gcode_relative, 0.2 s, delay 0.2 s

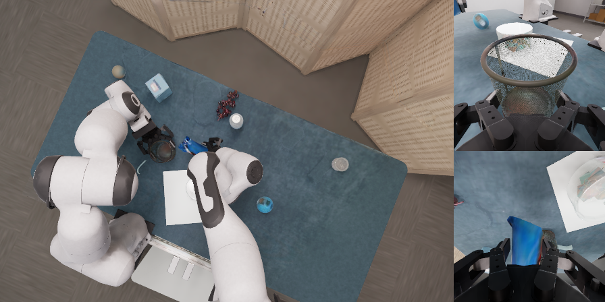R 422 88 134, 0 57 -82, -100 0 1, 49. L 362 245 29, -49 -72 -50, -83 56 0, 83. Camera 412 -11 1200, 5 1 -100, 39 -92 1

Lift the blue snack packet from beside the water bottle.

T1 G91 G1 X0.0 Y0.0 Z0.0 A0.0 B0.0 C0.0 S9.4
T2 G91 G1 X1.7 Y2.0 Z-2.2 A0.0 B0.0 C0.0 S85.0
